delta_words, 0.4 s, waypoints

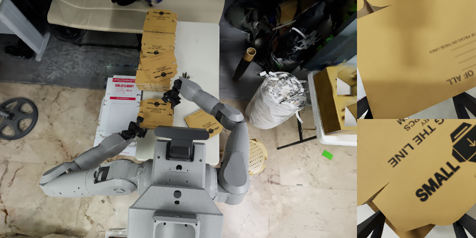R -51 1391 555, -37 86 -34, -67 1 75, 78. L -247 1393 376, 26 82 52, 89 1 -46, 84. Camera 1470, 1 95 30, 100 -1 0

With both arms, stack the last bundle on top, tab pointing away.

R left 24 up 4 near 17 tipnear 2 ccw 1 tipleft 2 close 1 L right 15 up 19 away 17 tipaway 3 tipright 3 close 6
